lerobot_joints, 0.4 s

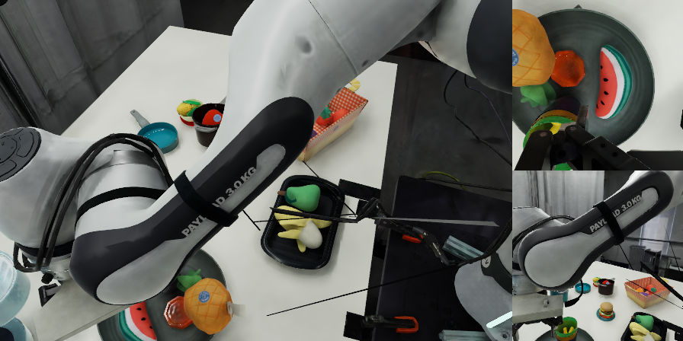R joints 3 36 26 -93 -19 126 75, 623 291 156, 0 0 -100, 64 77 0, 88. Camera 327 428 736, 23 -62 -75, -94 -35 0
{"j1.pos": 3.2, "j2.pos": 36.5, "j3.pos": 26.1, "j4.pos": -93.4, "j5.pos": -19.3, "j6.pos": 126.4, "j7.pos": 75.1, "grip.pos": 100}

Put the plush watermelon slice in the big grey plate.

{"done": true}
